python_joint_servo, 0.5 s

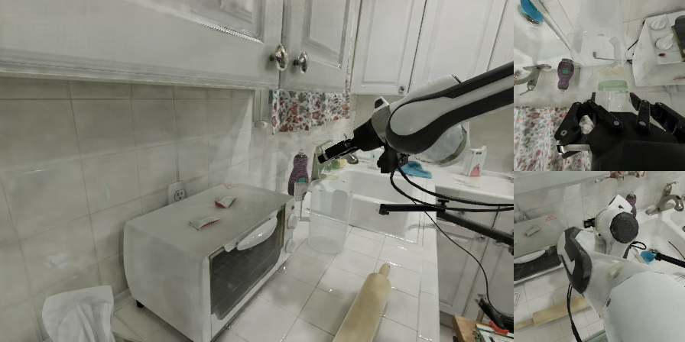R joints -38 -21 15 -145 34 179 -28, 532 -267 293, 73 -36 -58, 44 90 -1, 79. Camera 484 503 471, 31 -90 -29, -94 -34 4
arm.servo_j([-0.656, -0.364, 0.269, -2.527, 0.591, 3.116, -0.482])
arm.gripper.move(0.079)

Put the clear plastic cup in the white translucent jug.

arm.servo_j([-0.702, -0.417, 0.268, -2.568, 0.575, 3.076, -0.456])
